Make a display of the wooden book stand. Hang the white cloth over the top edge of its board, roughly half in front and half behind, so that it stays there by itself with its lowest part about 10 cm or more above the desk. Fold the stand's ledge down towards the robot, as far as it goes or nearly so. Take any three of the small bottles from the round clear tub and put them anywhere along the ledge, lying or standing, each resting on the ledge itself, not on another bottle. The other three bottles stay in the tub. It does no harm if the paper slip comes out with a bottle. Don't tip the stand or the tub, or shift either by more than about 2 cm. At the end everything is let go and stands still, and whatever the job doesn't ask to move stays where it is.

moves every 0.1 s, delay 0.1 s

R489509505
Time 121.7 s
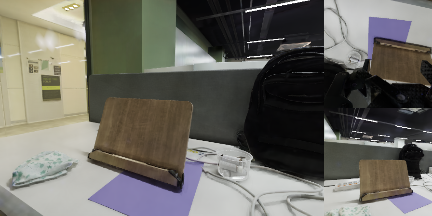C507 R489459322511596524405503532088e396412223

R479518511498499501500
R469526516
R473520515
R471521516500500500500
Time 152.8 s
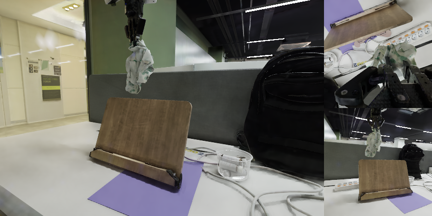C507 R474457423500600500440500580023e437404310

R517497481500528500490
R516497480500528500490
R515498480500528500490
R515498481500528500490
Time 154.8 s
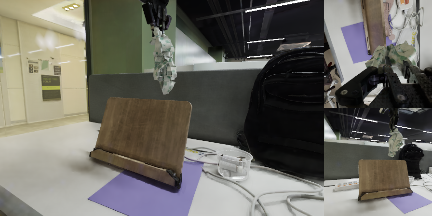C507 R498456400500600500563501578023e436399299

R504499493500512500490
R505498492500513500490
R505498494500512500490
R503498496500508500490
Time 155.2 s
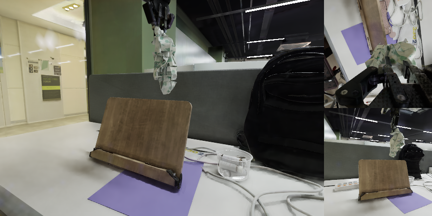C507 R500456398500600500572500569023e436399298

R500498498500505500490
R499499499
R498499499
R498498499
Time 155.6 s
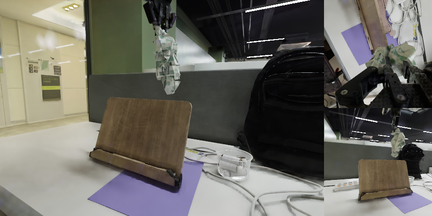C507 R501456398500600500574500567023e436398298

R498498500
R498499500
hold
hold
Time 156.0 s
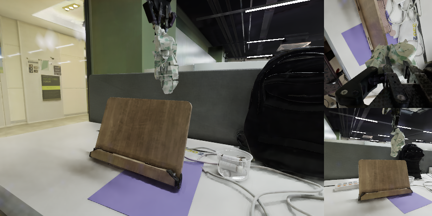C507 R501455398500600500575500566023e436398297

hold
hold
hold
hold
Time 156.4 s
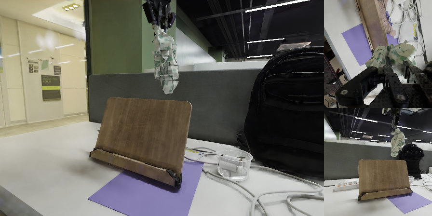C507 R500455398500600500575500566023e436398297

hold
hold
hold
hold
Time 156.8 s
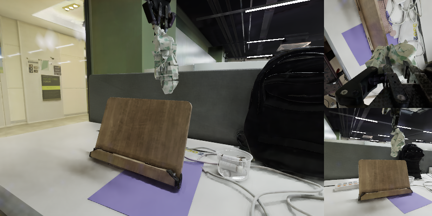C507 R500455398500600500575500566023e436398297

hold
hold
hold
hold
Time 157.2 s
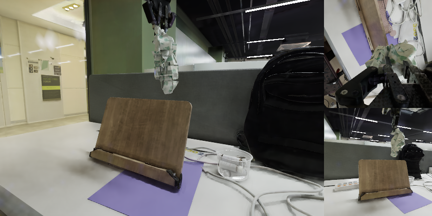C507 R500455398500600500575500566023e436398297

hold
R491505506
R482510511
R473515517
R469517521
R467517522
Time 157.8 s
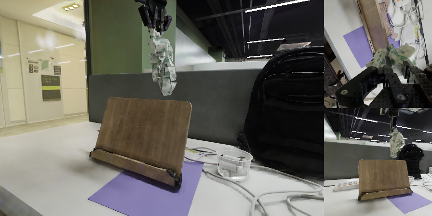C507 R494459401499600499575501566023e435398298

R468516521
R471514520
R476512518
R481510515
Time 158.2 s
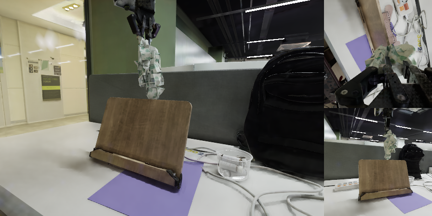C507 R485462406499600499575501566023e433398299

R489508511
R492507510
R494506510
R494506510
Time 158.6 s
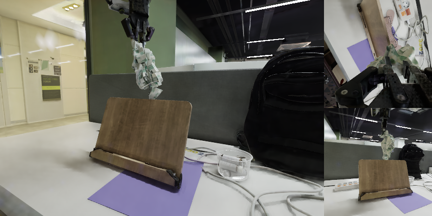C507 R480464409499600499575501566023e432398299

R494506510
R494506511
R495507511
R495507511
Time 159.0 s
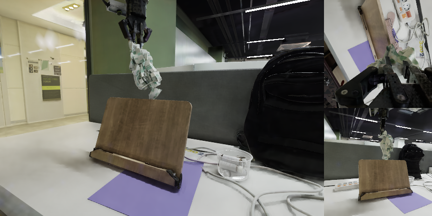C507 R477465410499600500575501566023e432398300

R497506510
R500505508
R502504507
R503504506
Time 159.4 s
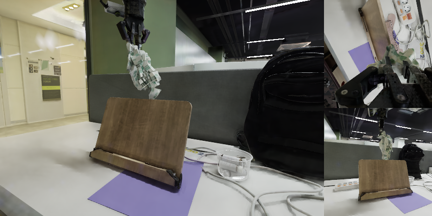C507 R475466411499600499575501566023e431399300

R503504506
R503504506
R503503505
R503502504
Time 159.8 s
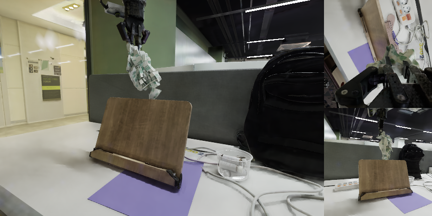C507 R475466412499600500575501566023e432399300

R504500502
R504498501
R503497500
R502497501
